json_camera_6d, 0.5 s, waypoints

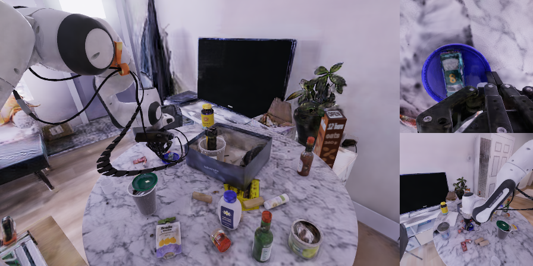R -187 114 963, 8 86 50, -99 0 15, 3. Camera 593, -6 -87 -49
{"arm": {"position": [-0.187, 0.114, 0.963], "rotation": [-0.129, 0.508, -0.851, -0.989, 0.001, 0.151], "gripper": 0.003}}

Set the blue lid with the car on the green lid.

{"arm": {"position": [-0.211, 0.041, 0.796], "rotation": [-0.128, 0.490, -0.862, -0.990, -0.011, 0.140], "gripper": 0.000}}
